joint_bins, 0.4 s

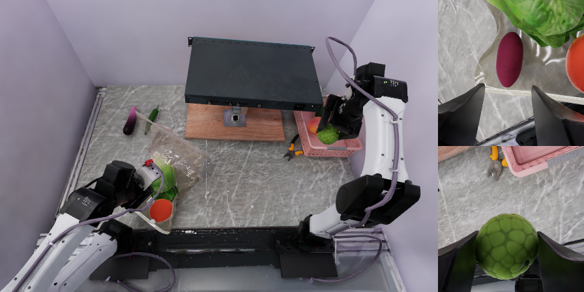R joints -15 90 100 -80 -3 9, 297 -369 248, 36 -4 -93, -37 -92 -10, 62. L joints -25 34 35 -59 -6 25, 148 271 111, 53 -13 -84, -66 -69 -31, 54. Camera -122 8 855, 52 -3 -86, -2 -100 2

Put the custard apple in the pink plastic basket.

115 182 144 159 138 119 63 128 128 128 128 128 128 158
